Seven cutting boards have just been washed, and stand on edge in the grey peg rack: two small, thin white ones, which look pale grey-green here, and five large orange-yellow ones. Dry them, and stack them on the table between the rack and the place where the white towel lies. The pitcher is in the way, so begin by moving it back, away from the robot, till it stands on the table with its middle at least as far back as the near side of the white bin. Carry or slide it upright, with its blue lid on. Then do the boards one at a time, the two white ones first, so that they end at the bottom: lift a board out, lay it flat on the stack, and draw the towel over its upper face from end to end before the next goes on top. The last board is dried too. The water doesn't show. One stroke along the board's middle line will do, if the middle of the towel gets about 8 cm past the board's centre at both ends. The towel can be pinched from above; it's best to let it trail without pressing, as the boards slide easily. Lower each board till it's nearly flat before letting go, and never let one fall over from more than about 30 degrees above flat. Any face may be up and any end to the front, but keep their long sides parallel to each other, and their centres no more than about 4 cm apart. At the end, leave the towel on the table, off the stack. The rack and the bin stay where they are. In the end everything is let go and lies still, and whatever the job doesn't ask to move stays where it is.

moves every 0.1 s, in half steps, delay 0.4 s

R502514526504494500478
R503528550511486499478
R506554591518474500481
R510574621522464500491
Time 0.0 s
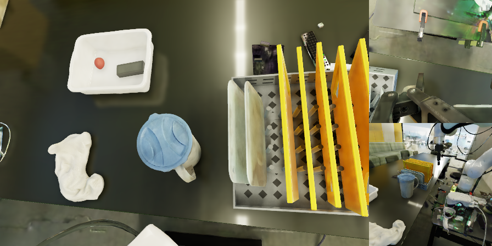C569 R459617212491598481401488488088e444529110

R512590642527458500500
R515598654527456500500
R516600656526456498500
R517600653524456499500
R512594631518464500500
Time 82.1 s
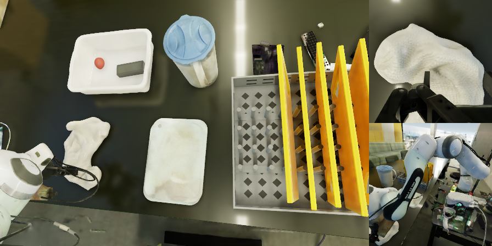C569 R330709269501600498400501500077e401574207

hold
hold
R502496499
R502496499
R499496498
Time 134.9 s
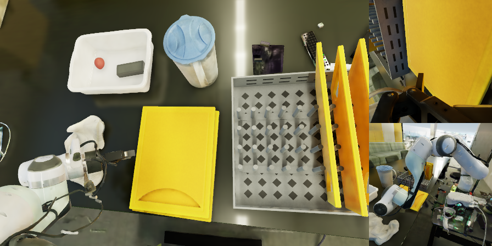C569 R405700285580556523443582501088e410574212

R497502504
R497502504
R497502504
R499502503
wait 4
R479478502497502513500
R459452503494502523500
R416420498489506544500
R386394488483508560500
R354404473479506569500
R338424459478504572500
R330460443477504570500
R325488434479504569500
R322504433478504567500
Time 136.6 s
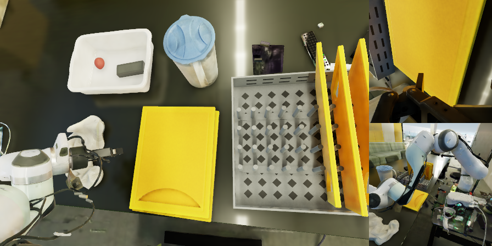C569 R390693286566572520426567501088e414569211

R322508436478502567500
R341510444481502559500
R359516453482502552500
R394524464487500536500
R417530473489500523500
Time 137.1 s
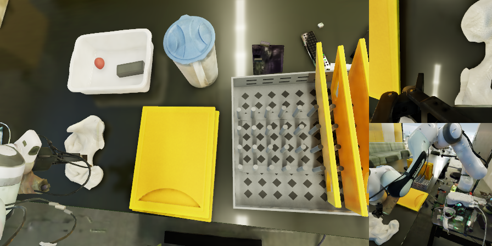C569 R355686279527596509404528499088e418562209

R447524484491498513500
R467514492493498508500
R479506495496498504500
R487500496
R488498495
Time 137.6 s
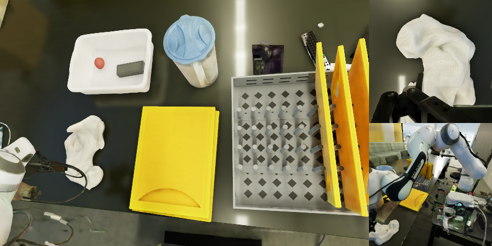C569 R333689271502600503400502500088e418565211

R490498494
R491500496
R496502497
hold
hold
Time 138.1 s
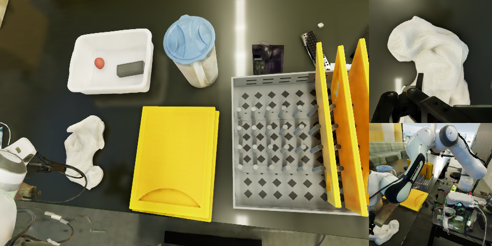C569 R330690271500600501400500500088e418567212

R504502503
hold
hold
hold
hold
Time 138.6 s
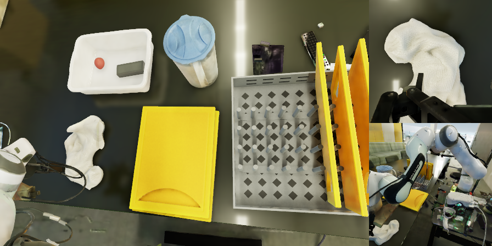C569 R329690270499600500400499499088e417567212

hold
R503528501
R506556504
R507596505
R506624508
R503626510
R497614513
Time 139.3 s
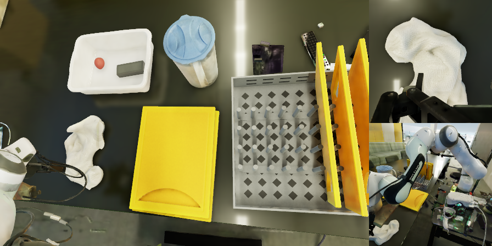C569 R330691271500600500400500499088e417569213

R493594513
R491578513
R491548513503498501460
R492526511503498501460
R495516507503500501460
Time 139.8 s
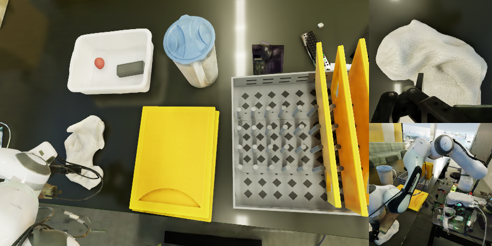C569 R332711270500600499400500500088e413578215

R499522498502500499460
R503526492499500498460
R508534485499500498460
R513540482496500497460
R513538482496500497460
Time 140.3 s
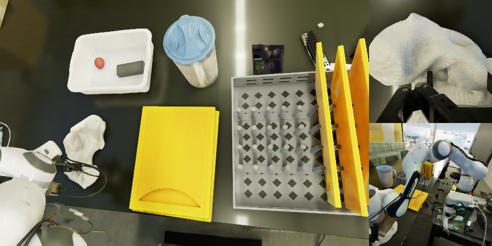C569 R330715273499600500400499500061e411584216

R513538482496500497460
R514538484
R514538484
R514538484
R514538484
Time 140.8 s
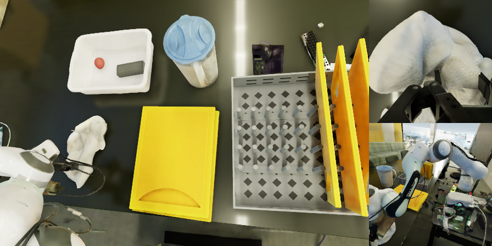C569 R329714274498600501400498499048e411583216

R514538484
R514538484
R514538484
R514538484
R514538484
R514538484
R514538484
R514538484
R514538484
R520508486
R526478489
R537426493
R547376496
R559330497
R566300493496498496490
R576294491497498495490
R586298488496498493490
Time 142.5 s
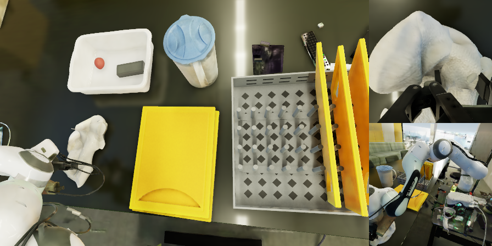C569 R330711275498600502400498500048e412581215

R609320498496498493490
R628342509496498493490
R654380525496498493490
R671412537497498495490
R682448545497498495490
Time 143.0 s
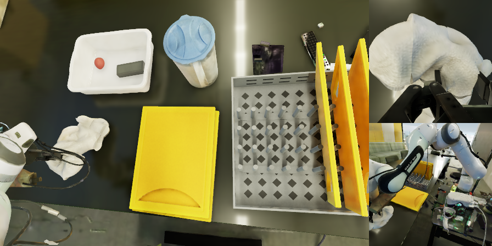C569 R337678281496600501400496500048e421561210

R686474549497498495490
R685490550497498495490
R682496553496498496490
R678496555496498496490
R674492560
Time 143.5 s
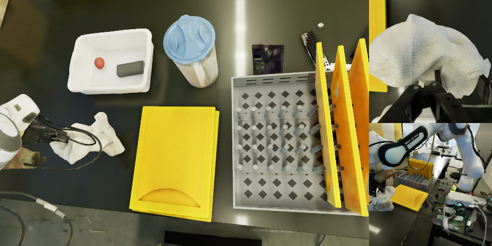C569 R362657293497600502400497500048e433549204

R670492562
R667496563
R662526546490502498490
R658558528487504500490
R616602481479506502490
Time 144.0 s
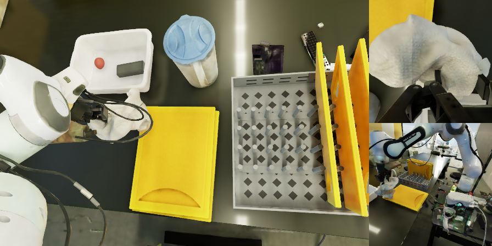C569 R396657307498600502400498499048e444548204

R578634442474508502490
R535648419472508503490
R511650411474508502490
R499642418478510500490
R495634428480512501490
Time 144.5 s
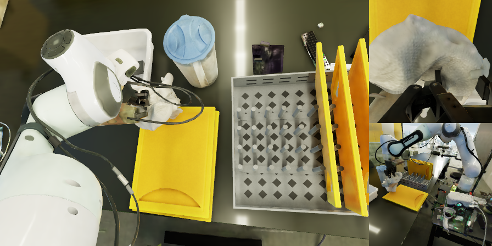C569 R425664313499600497400499501047e452552207

R493606416486512498490
R491582399490512498490
R489546378495510498490
R491518359496508497490
R495496344498506496490
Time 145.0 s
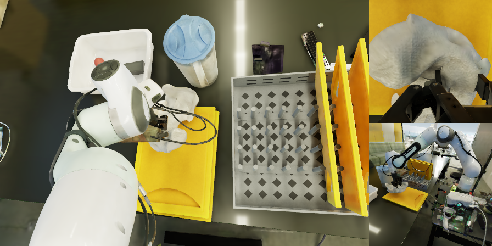C569 R428691299497598481400498504047e455561213

R500484332500506496490
R503480324500506496490
R502482319500506496490
R501482320498506496490
R499484321498506496490
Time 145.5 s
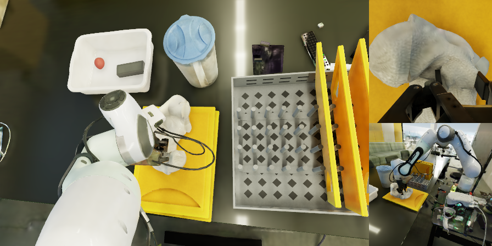C569 R424701282496597478400497506047e455559211

R497484322500506496490
R496484325501506497490
R497482340501506497490
R498482355501506497490
R504482397501506497490
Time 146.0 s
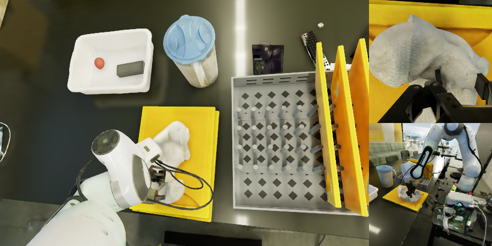C569 R422701254497597477400498506047e453546201

R505484430501506497490
R508486458501506497490
R505488470501506497490
R504492473499506498490
R503492474499506498490
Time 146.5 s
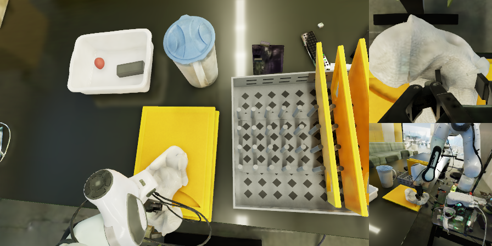C569 R421701235497597478400498506047e451539194

R503492476
R503494485
R503496492
hold
hold
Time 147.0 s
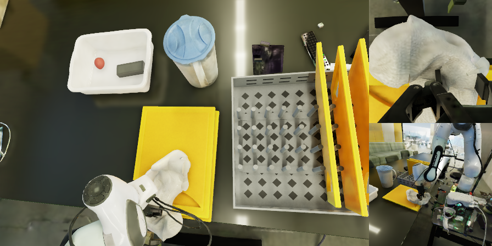C569 R421700232497597477400499508046e450537192

R500502504
R500502504
R500502504
R500502504
R500502504
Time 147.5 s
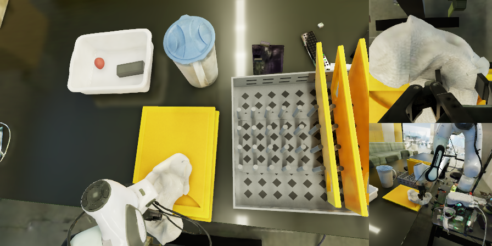C569 R422699230497597478400499509046e450536191

R499502503
R499502503
R499502503
R499502503
hold
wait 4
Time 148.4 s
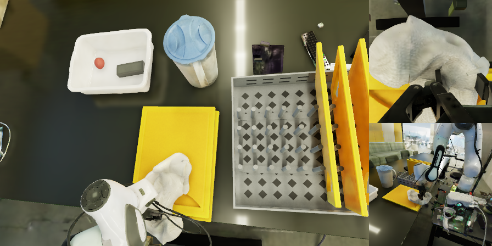C569 R422699230498597478400499509046e450536191

hold
hold
hold
hold
hold
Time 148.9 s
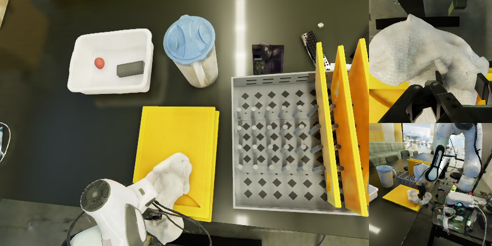C569 R422699230497597478400499509046e450536191

hold
hold
hold
hold
hold
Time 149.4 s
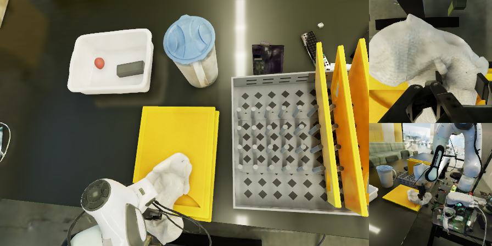C569 R421699230497597478400499509046e450536190

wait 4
R491474509504498500490
R480446517509498500490
R462400531515496499490
R449360537521494498490
R441334543522490495490
R439324544523486493490
R429338554522486491490
R416356565520488495490
R395390580514490497490
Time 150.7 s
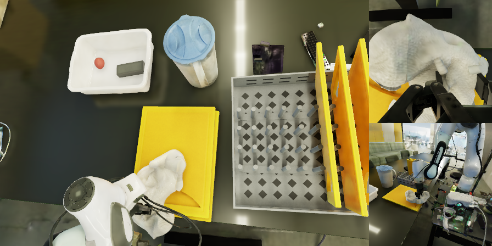C569 R414689237495599485400497509045e447532184

R379420593508494498490
R369456605
R360486614
R353510622493502504490
R351524627489502505490
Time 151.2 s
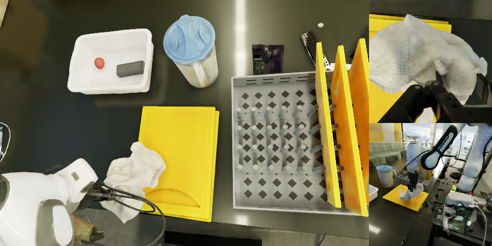C569 R399662251500600500400500502045e437525167

R351528630489502505490
R350528632490502503490
R347524632492500502490
R342520632494500501490
R339534615494500501490
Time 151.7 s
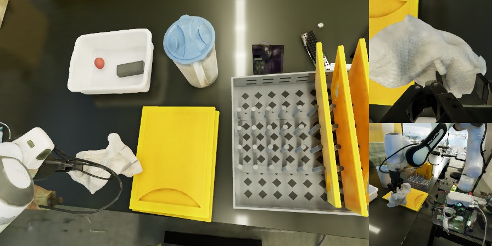C569 R375656272500600504400500501045e437533185

R333550600
R354588540
R375616492
R414630441
R443630410
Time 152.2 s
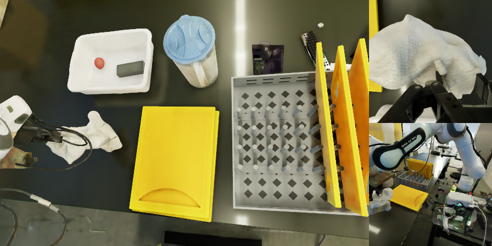C569 R350661293499600502400499501045e426554206

R464620406
R477610406
R485602413
R489602420
R488588432
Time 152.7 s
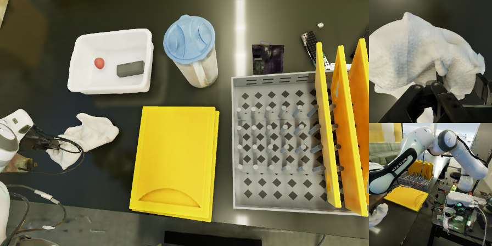C569 R332684288500600499400500502044e413572213

R487578444
R488544463503498501540
R487520480501498502540
R487500488502498504540
R486492494502500504535
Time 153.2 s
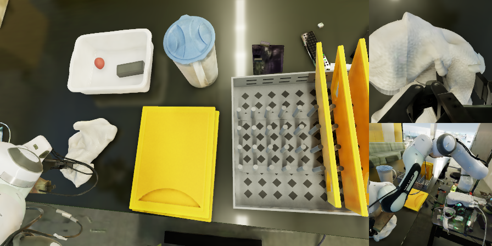C569 R331706274500600499400500502044e410576213

R487490496502500504526
R488490495502498504517
R490492494501498502508
R494492492
R499492494
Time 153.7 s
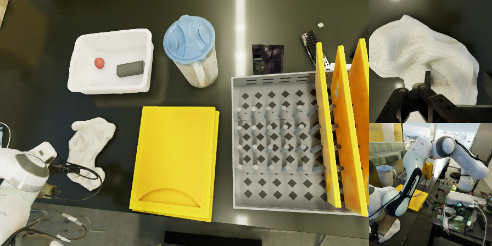C569 R331711271501600499400501502076e408578213

R503494496
R505494497
R504496498
R503498496
R501498497
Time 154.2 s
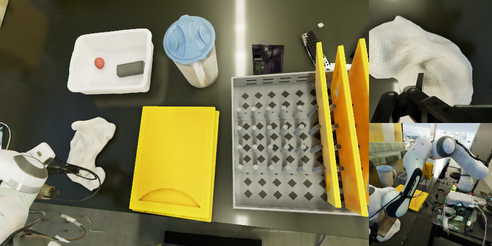C569 R329710271500600500400500501088e408577212

hold
hold
hold
hold
hold
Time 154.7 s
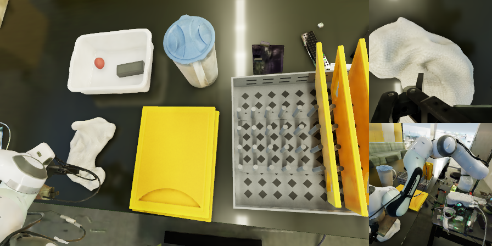C569 R330709270500600500400500501088e408576212

hold
R501470502
R503438501
R512386501
R521346496
R559326492500500496460
R596324490499500494460
R645360489500498491460
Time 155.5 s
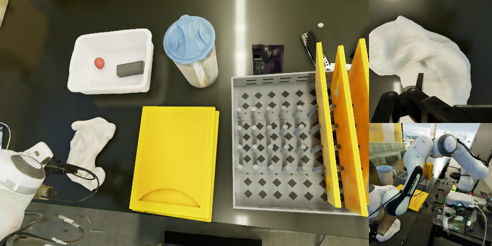C569 R329706271499600500400499501088e409573211

R678396488501498488461
R698430489501498488470
R702448487502498490480
R697456490503498492490
R691456493505498493500
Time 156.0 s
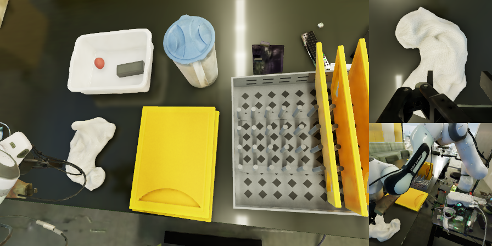C569 R339677275499600504400499502061e417554203

R688454494505496493500
R684454496508496494500
R683452499508496494500
R683452499508496494500
R682454502508496494500
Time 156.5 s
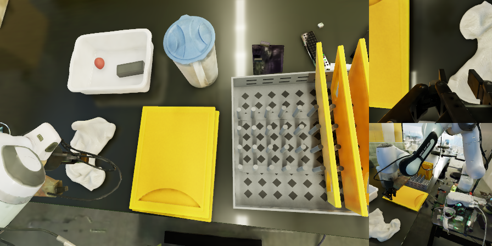C569 R376668277505600505400505503036e432539193

R681454502508496494500
R679456503507496492500
R677456504507496492500
R674458508507496492500
R674458511508496494500
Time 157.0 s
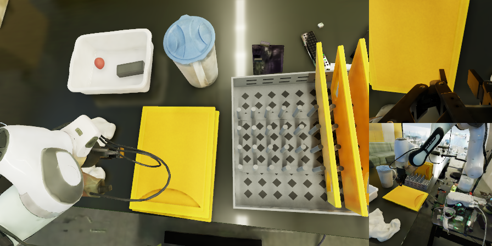C569 R412660279509599510400509503036e440530180

R674460511508496494500
R674460512505494493500
R674462515505494493500
R673462518505494493500
R673462522505496493500
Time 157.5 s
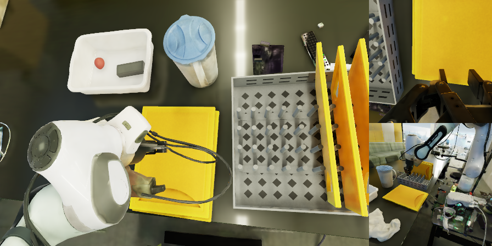C569 R447651281514598515401513504036e445526171

R675462528505496493500
R677464531505496493500
R677466536505494493500
R680478541505494493500
R684490548504494496500
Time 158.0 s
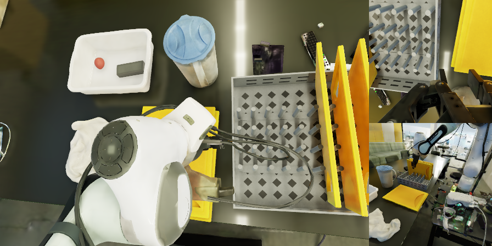C569 R482643282518596520402517504036e450525168

R686506553503494496500
R690518556501494497500
R674530560
R656538560
R616548556
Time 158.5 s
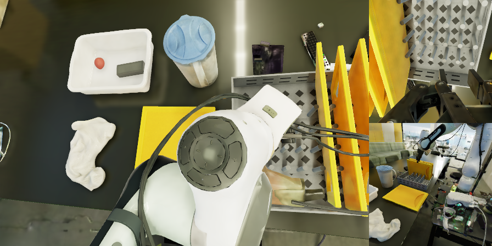C569 R516635283522594524402521505036e457526170

R583552552
R546544542
R524532535
R514520527
R509512522
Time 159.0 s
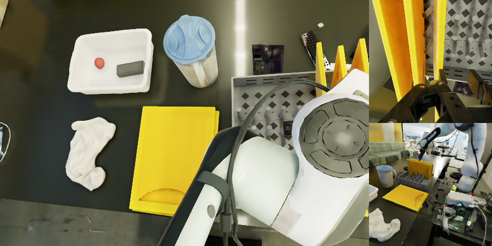C569 R544637287524594526403523505036e468533179

R507512519
R506512517
R505514513
R503512510
R503508505
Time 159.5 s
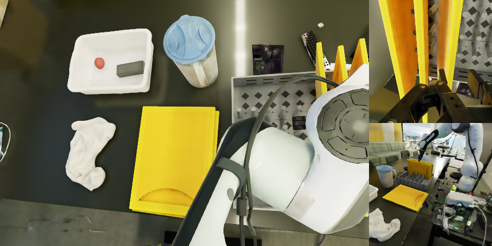C569 R548640290523594526403523504036e471537183

hold
hold
R498496496
R496496497
R496498496
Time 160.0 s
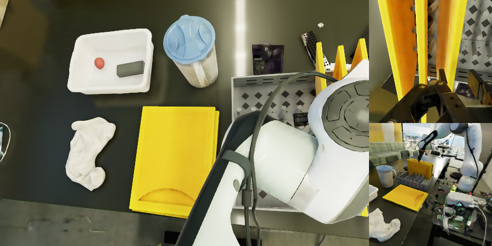C569 R549642292522594525403522503036e473538185

R497498495
R497498495
R497498495
R497498495
R497498495
R497498495
R497498495
R497498495
R497498495
R498498496
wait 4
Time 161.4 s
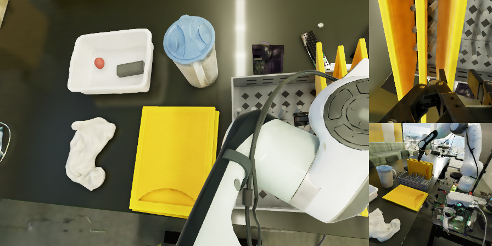C569 R549642292522594525402522503036e473538185

hold
R505522506
R510538511
R514552515
R516546519
R521544523
R525538528504502496500
R526532529504502496500
